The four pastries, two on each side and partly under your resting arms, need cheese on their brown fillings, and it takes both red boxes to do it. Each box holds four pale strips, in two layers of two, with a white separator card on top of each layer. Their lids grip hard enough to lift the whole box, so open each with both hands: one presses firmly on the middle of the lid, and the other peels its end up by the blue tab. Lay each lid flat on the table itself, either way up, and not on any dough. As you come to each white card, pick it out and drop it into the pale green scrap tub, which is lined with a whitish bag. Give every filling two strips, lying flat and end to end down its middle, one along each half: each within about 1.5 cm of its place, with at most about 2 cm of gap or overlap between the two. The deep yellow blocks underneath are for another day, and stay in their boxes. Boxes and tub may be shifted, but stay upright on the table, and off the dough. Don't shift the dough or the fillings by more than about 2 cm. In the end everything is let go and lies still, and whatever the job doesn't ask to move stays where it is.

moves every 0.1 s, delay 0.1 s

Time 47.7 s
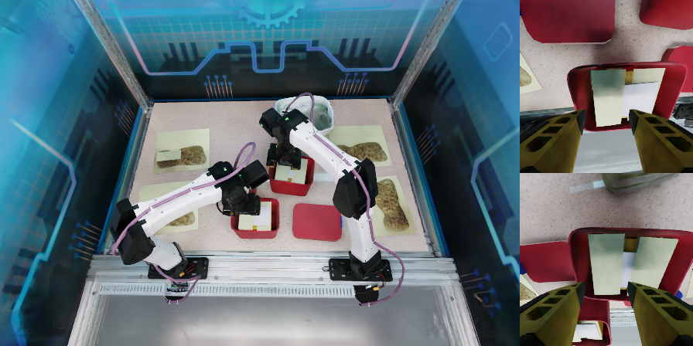C562 R507711366497600505599504485056 L474711326508600504599493493059

L499498499
L499498499
L499498500
L499498500
hold
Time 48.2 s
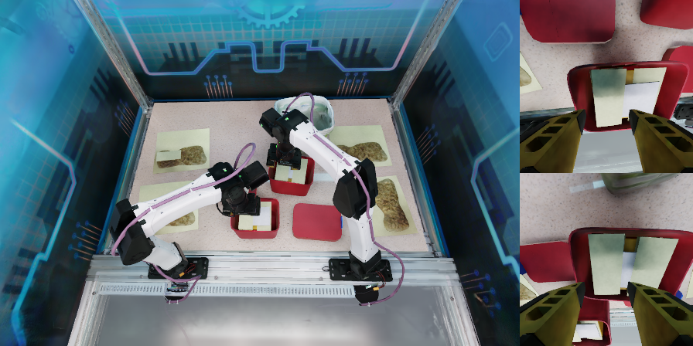C562 R507711366497600505599504485056 L474711326508600504599493493059

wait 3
R500506501498500499500 L501506498498501502500
R499513501497499497500 L503513496497502505500
R499518501496499497500 L503518496496502507500
R499522501495500496500 L502523497494502508500
R499520501495500496500 L500522500494500508500
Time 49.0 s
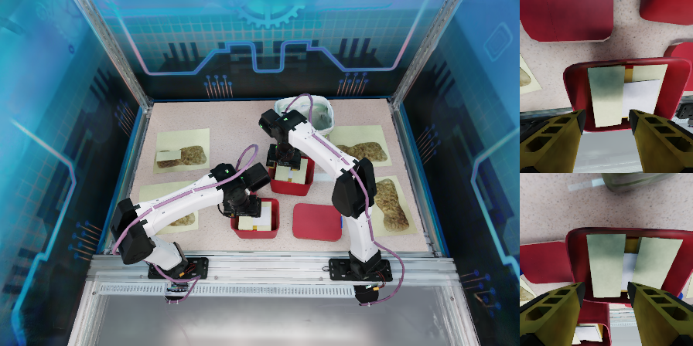C562 R506713366498600503599503485056 L475712325507600504599494491059

R500518501496500497500 L499520500495500507500
R500515501496500497500 L499517500496500506500
R500512500497499498500 L499516500496500506500
R500511500497499498500 L499514500496500505500
R500511500497500498500 L499513500497500505500
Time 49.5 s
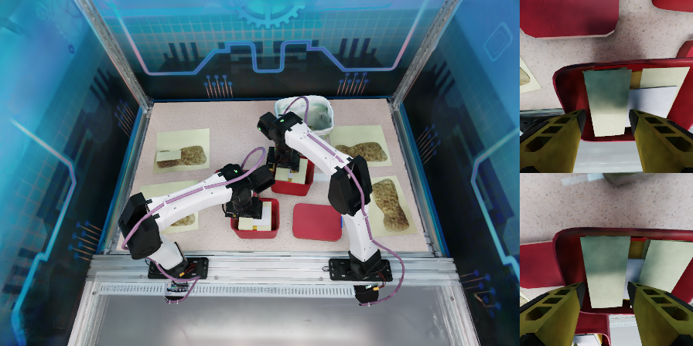C562 R506717366501600500599499485056 L475717325500600500600500491059

R500509501498500498478 L499510500497500504475
R500508501498500498478 L499508500498500503475
R499508501498500499487 L498508500497500504486
R500508500498500499492 L498509499497500504492
R500499501500500500493 L498499499499500500493
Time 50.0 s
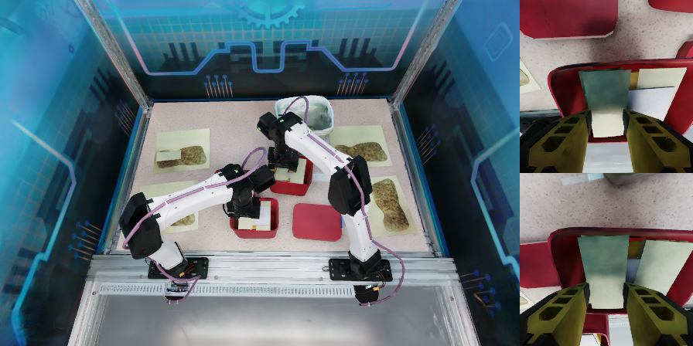C562 R506717366501600500599499486042 L475717325501600500600499491042

R500490501502500501493 L498490500502500497493
R501475500506500504490 L497476499505500491490
R502460499509500507490 L496462498508500486490
R520458502508506507490 L486467513507506490490
R539462505506512506504 L476480528504511497490
R564477508502521503500 L463499547501521504490
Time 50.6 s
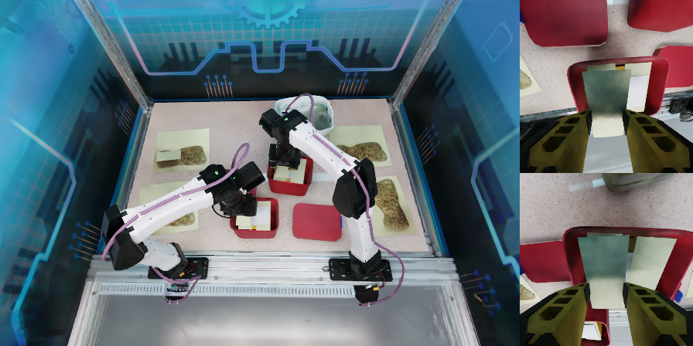C562 R507712366497600504599503485041 L474707325513599509599487489041

R581492513499529501500 L456506556500531507504
R587500513499533501490 L455509560499539507500
R584501514500534502490 L458510561499544506490
R580503516502534502504 L460514561499547504490
R577506519504534502500 L462519561499548503504
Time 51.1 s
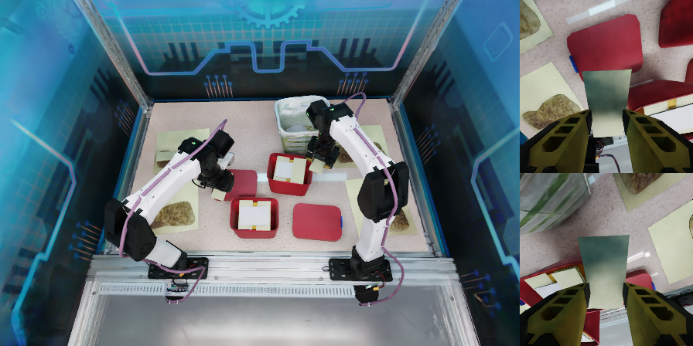C562 R541711369499600500585501448041 L452710350506599509593498464041

R573512527504534501500 L464522563499548502500
R570516535503534501490 L465524567500547502490
R567520545503534501490 L465524570501547501490
R565527554501534500504 L463524571502546501504
R564528558502535500500 L460526570501545501500
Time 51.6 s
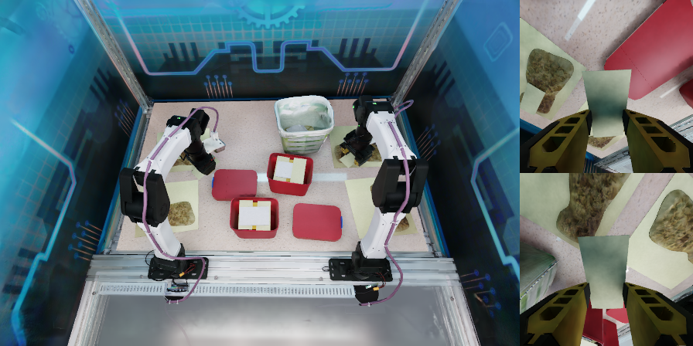C562 R572718379499600500554501416041 L435719375502600504566502425041

R563526558502535499500 L459529569501544502490
R557525550502533499490 L462531561499541502490
R551526540500531499490 L466532551498538502504
R536526521497524500504 L475530534497530502500
R525525510496519500500 L482529520496524501490
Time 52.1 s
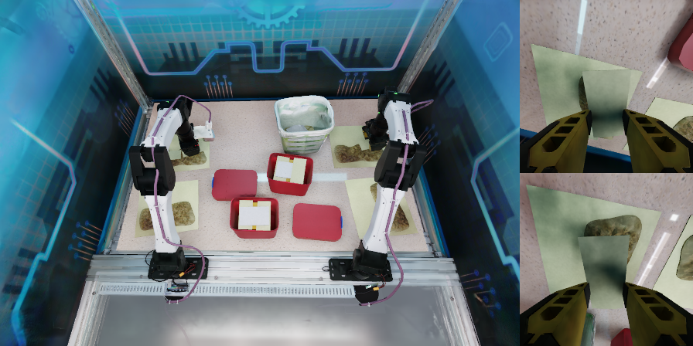C562 R595730402500600506516506402041 L420729401500600507527507404041

R513521497494512500500 L490526506494516500490
R507517494493508500490 L495524502494510499490
R506512494494505500490 L496521499494506499504
R506511494495504500504 L496519499494503498500
R506508493495503500500 L497516500495502498490
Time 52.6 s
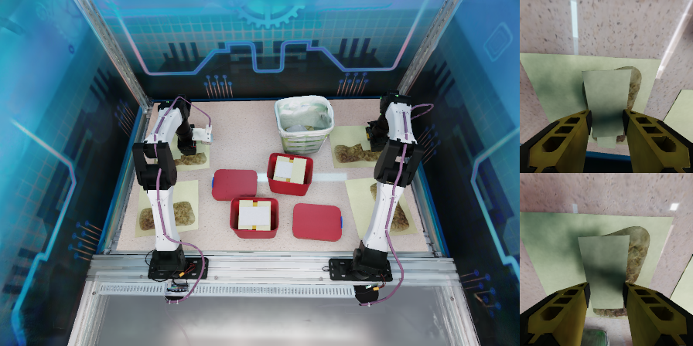C562 R599737404499600503505503400041 L417735404498600504511504401041

R505506493495503500500 L497514500496501498490
R505506493495502500500 L497512499496501498490
R505505494496502500490 L497511499496501498504
R505504494496502500490 L497511499496501498500
R505504494496502499504 L497511499496501498490
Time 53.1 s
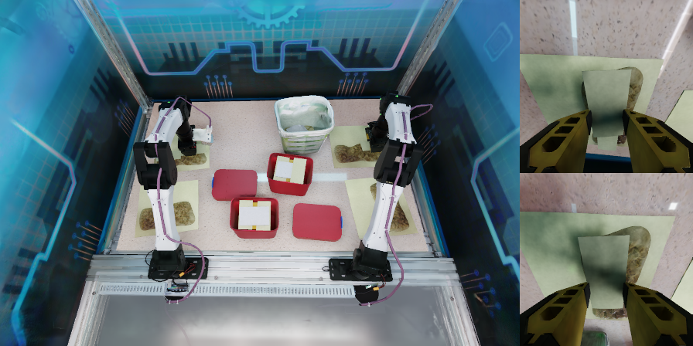C562 R599737404499600502505502400041 L417736404498600503511503401041

R504504494497502499500 L497510497496501498490
R504503495497502499500 L499506496497501498490
R504502496 L502502497498501498504
R504501497498501499490 L503500498
R503500498499500499504 L503500499499500499490
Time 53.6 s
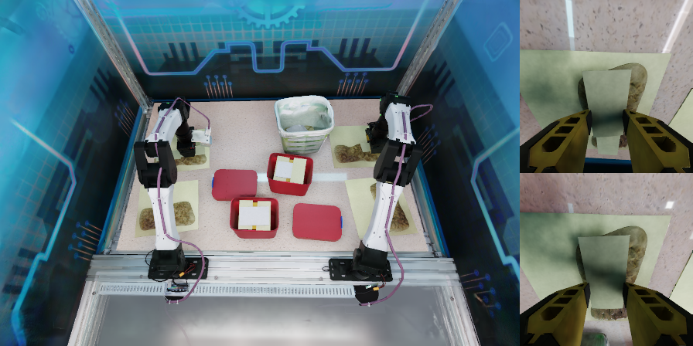C562 R599738403499600499503499400041 L415738404499600501510501400041

L503500499
L502500499500500500504
hold
R500499501501500500490 L501500500500500500490
R499499501501500500504 L501501499
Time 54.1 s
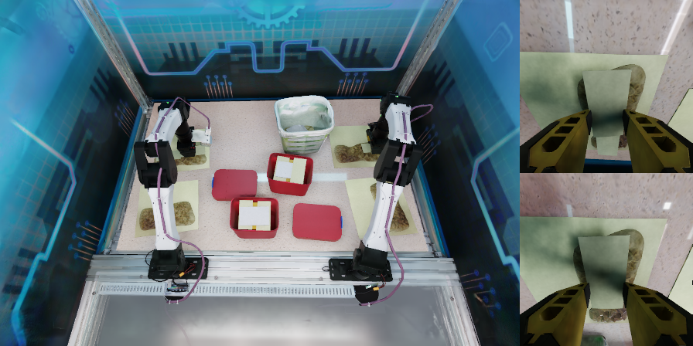C562 R600739402499600498503498400041 L416738404500600500510500400041

hold
L501500500500500500504
hold
L500501499500499500490
hold
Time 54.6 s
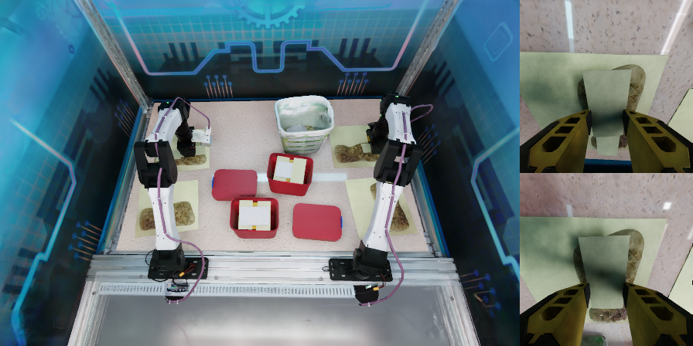C562 R600739402499600498503498400041 L416738404500600500510500400041

R501500501501500500490 L500502499499499500504
R502500501 L500504499
R503500501501500500504 L500505499499500500490
R504500502 L500506498
R505499502 L500506498498500500514
